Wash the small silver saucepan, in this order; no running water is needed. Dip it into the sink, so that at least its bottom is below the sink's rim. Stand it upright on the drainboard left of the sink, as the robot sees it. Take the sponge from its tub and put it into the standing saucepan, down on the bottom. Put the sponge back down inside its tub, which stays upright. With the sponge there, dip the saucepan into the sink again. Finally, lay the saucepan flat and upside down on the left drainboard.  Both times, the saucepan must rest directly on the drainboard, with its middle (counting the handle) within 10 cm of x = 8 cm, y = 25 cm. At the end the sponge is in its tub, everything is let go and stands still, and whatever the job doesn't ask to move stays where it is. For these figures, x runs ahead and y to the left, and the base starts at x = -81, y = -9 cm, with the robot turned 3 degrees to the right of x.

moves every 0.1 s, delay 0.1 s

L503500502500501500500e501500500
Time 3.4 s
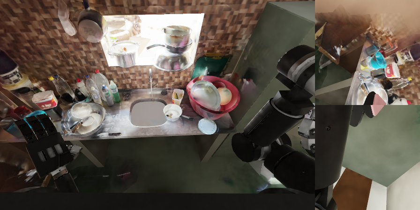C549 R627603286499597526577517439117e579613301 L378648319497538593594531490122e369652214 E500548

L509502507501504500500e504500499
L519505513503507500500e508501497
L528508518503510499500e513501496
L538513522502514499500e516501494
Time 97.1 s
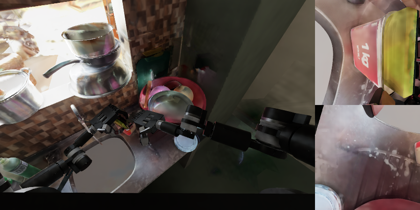C549 R476684345423553465502556583112e596620301 L441690370598514485490471405042e352651265 E500548

L502500500500502500495
L503500500500503500495
L502500501500503500500
L502500500
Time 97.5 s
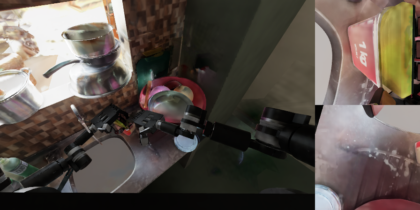C549 R475684345423553465502556583112e595620301 L442690370597514481486471405037e351650268 E500548

L502501500500503500500
L502501500500504500500
L502500501500503501500e503499505
L502500500e504501502
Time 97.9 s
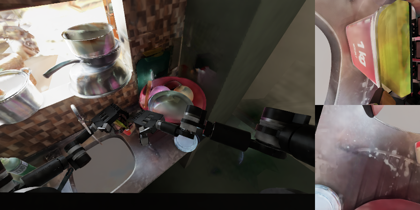C549 R475684345423553465502556583112e595620301 L443690370597514478483471406037e351649271 E500548

hold
hold
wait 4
L499501501
L498501502
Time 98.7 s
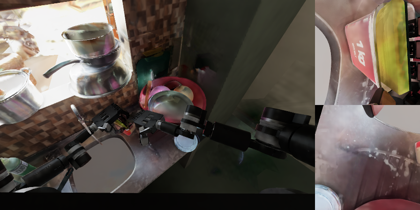C549 R475684345423553465502556583112e595620301 L443690370596514477482470406037e351649271 E500548

L497500501
L497500501
L498500501
L498500501
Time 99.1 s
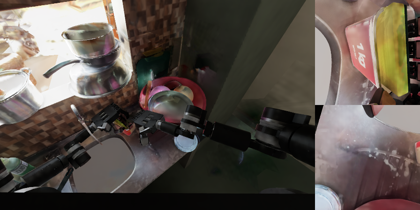C549 R475684345423553465502556583112e595620301 L442690371596514477482470406037e351649272 E500548

L498500501
L498501502
L498501502
L498500501
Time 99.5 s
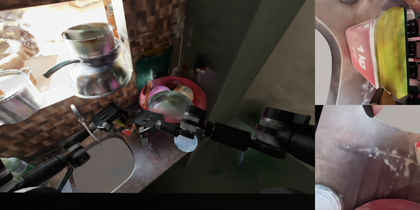C549 R475684345423553465502556583112e595620301 L442690372596514477482470406037e351648272 E500548

L498500501
L498500501
L498500501
L498500501
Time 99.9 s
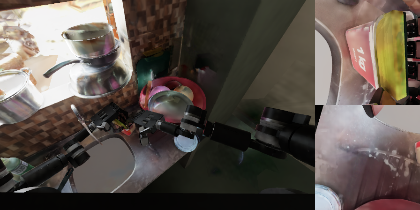C549 R475684345423553465502556583112e595620301 L441690372596514477482470406037e351648272 E500548

L498501501
hold
hold
hold
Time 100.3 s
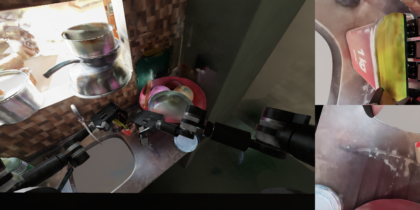C549 R475684345423553465502556583112e595620301 L440690372596514477482470406037e351648273 E500548

hold
L500500501500501500495
L501499502500501500495
L502499502500500500493
L502500501500500500492
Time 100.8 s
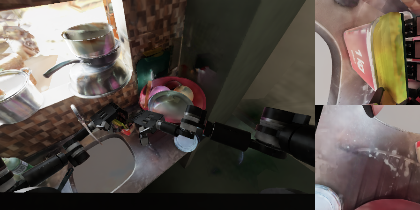C549 R475684345423553465502556583112e595620301 L441690373596514476481470406028e351647273 E500548

hold
L501500501500500500495
L502500501e505503498
L503500500e506503498
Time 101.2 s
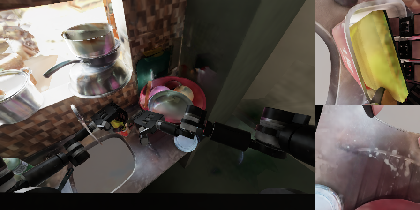C549 R476685345423554466502556583112e595620301 L441690373596514476482470406020e351648274 E500548

L502500500
L502500500
L502500500
L502500500
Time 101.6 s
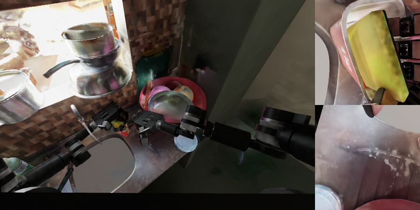C549 R476685345423554466502556583112e595620301 L442690373596514477482470406020e353648273 E500548

L502500500
L503500500
L503500500
hold
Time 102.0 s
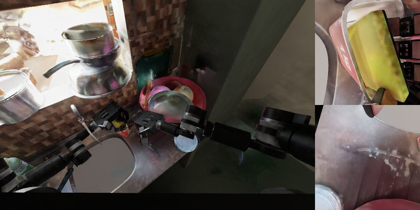C549 R476685345423554466502556583112e595620301 L443690373596514477482470406020e353649273 E500548

hold
hold
hold
R502495499 L499494502506496502500
R504490497 L499489503513492504500
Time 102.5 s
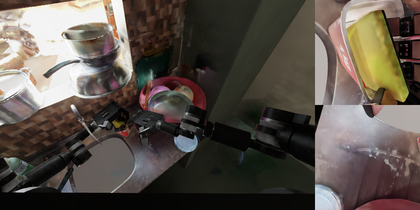C549 R476684345423554465502556583112e596620301 L443689374596516478483473405020e354649272 E500548

R505489496 L500487501513491503500
R506490495 L501487501512491503500
R507492494 L501487500511491502500e508508482
R507493493 L502487500509491500500e507507484
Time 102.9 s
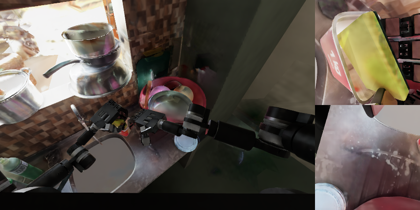C549 R478680343423554465502556583112e599619302 L443683375597524496498492400020e359654262 E500548

R505496495 L503492499504495499500
R506498494 L503492499504494499500
R508497492 L502489501506491499500
R506498494 L503493499504494498500e509504491
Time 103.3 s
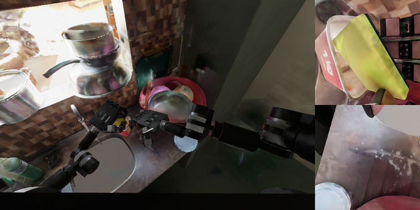C549 R481678340423554465502556583112e602620302 L444679376597524509509502400020e363657257 E500548

R506498494 L503494496503495498500e507504490
R509497491 L504491495503493498500
R507498494 L504494495501494498500
R506499495 L504497492500496497500
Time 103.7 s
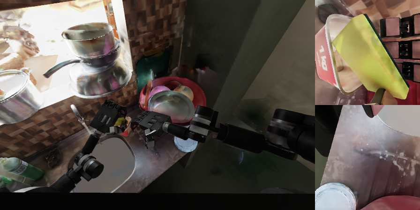C549 R484677337423554465502556583112e606622301 L445675374596521520519506402020e369659250 E500548

R507498493 L504497488499495497500
R507498493 L504498488499495497500
R506498494 L504498488499496496500
R506498494 L504499487498496496500
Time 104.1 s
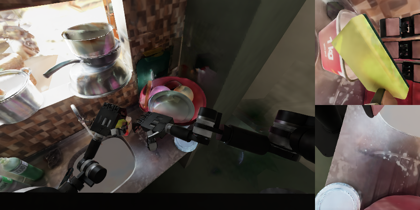C549 R486676334423554465502556583112e609623300 L446674370595517526526505403020e375660243 E500548

R507498493 L504499486497495496500
R505499496 L503500491498497498500
R504499496 L503500491499497498500e506500489
R505498494 L503499488498496497500
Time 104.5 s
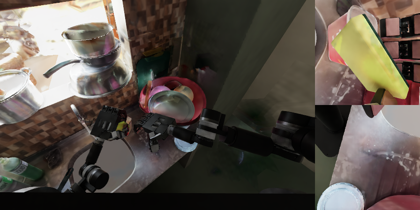C549 R489675331423554466502556583112e612623299 L447673365594514531532501405020e380661235 E500548

R507498493 L505499486498496496500
R505499496 L503499491499497497500
R504499496 L503500491498498497500
R505498495 L502499490498497497500
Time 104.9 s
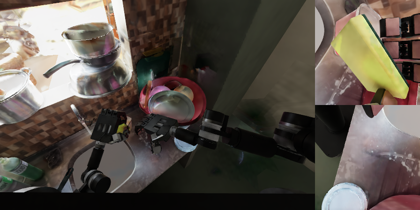C549 R491674329423554466502556583112e614624299 L449673361593511536536497407020e384660229 E500548

R505498495 L503499490499496497500
R504499496 L503500491499497498500
R503500497 L502500493499498499500
R503499497 L502500494499498498500
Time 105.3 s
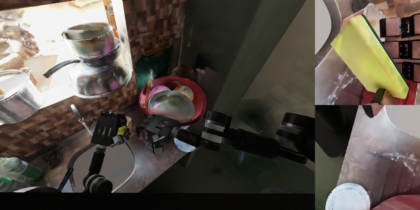C549 R493673327423554466502556583112e616624298 L449672357591509540541494409020e389659223 E500548

R503499497 L502500493499498498500
R503499497 L502500493499498498500
R503500497 L502500494499498498500
R503500497 L502500495
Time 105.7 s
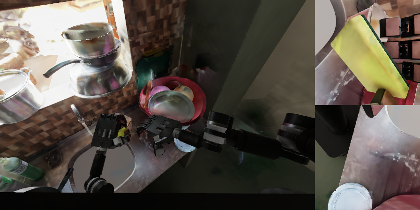C549 R494673326423554466502556583112e617624298 L450672354590507543543492410020e392659220 E500548

R503499497 L502499496499499499500
R502499498 L501499496499498499500
R502500498 L501500496
L501500497
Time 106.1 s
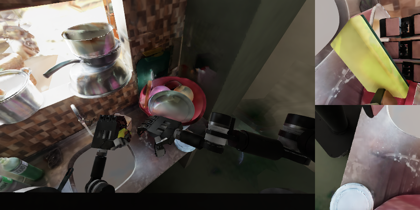C549 R495672325423554466502556583112e618625297 L451672352589506545545490411020e394658218 E500548

R501500499
R502499498
R502500498
R502500498
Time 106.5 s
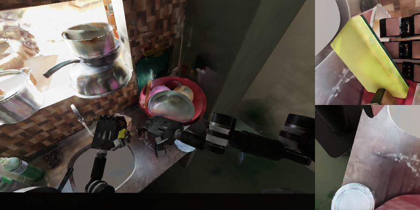C549 R495672324423554466502556583112e618625297 L451672352589506545545490411020e394658217 E500548

R502500498
R501500499
R501500499
R502499498
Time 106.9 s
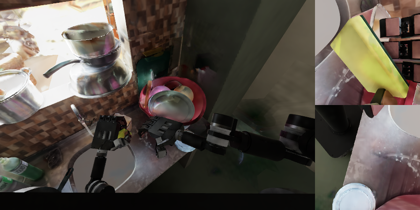C549 R496672323423554466502556583112e619625297 L451672352589506545545490411020e394658217 E500548

R502499498
R502500499
R502500499
R501500498
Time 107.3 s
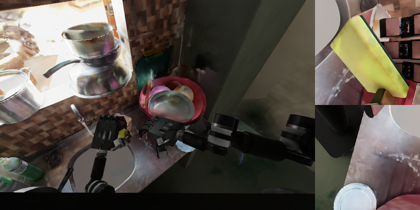C549 R497672323423554466502556583112e620625297 L451672352589506545545490411020e394658217 E500548

R501500498
hold
hold
hold
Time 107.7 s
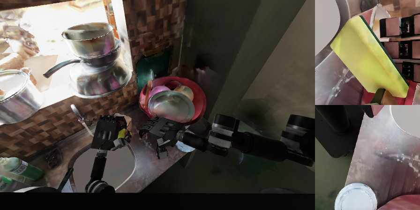C549 R497672322423554466502556583112e620625296 L451672352589506545545490411020e394657216 E500548

hold
L494503496500498499500e499499495
L477510484499495499500e491497482
L455517466499491501500e480493465
L435521449499487502500e471487450
L421522433497484502500e464479440
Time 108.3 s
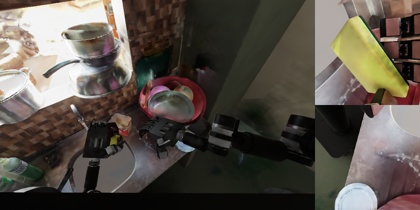C549 R497672322423554466502556583112e620625297 L436676342584507554555490417020e388655206 E500548

L413518421496482503500e459469435
L410512412496481505500e457460435
L411505408495482506500e457452439
L417497411493483505500e458446447
